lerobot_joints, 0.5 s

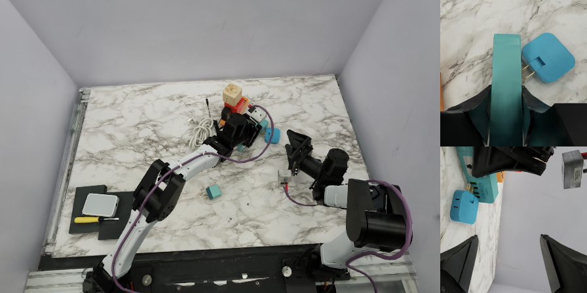R joints -12 99 25 56 -54 -105, 400 -270 108, 72 67 -18, 13 12 98, 79. L joints -43 147 112 10 5 2, 490 -169 35, 59 -68 -42, -76 -65 0, 31. Camera -3 -21 889, 45 -1 -89, -6 -100 -1
{"right_j1.pos": -12.2, "right_j2.pos": 98.7, "right_j3.pos": 25.0, "right_j4.pos": 55.9, "right_j5.pos": -53.7, "right_j6.pos": -105.4, "right_grip.pos": 89, "left_j1.pos": -42.8, "left_j2.pos": 146.8, "left_j3.pos": 111.7, "left_j4.pos": 10.3, "left_j5.pos": 5.4, "left_j6.pos": 2.1, "left_grip.pos": 35}

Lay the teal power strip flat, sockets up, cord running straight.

{"right_j1.pos": -12.2, "right_j2.pos": 98.7, "right_j3.pos": 25.0, "right_j4.pos": 55.8, "right_j5.pos": -53.7, "right_j6.pos": -105.4, "right_grip.pos": 89, "left_j1.pos": -41.5, "left_j2.pos": 142.8, "left_j3.pos": 112.3, "left_j4.pos": 5.3, "left_j5.pos": 12.5, "left_j6.pos": 3.2, "left_grip.pos": 0}
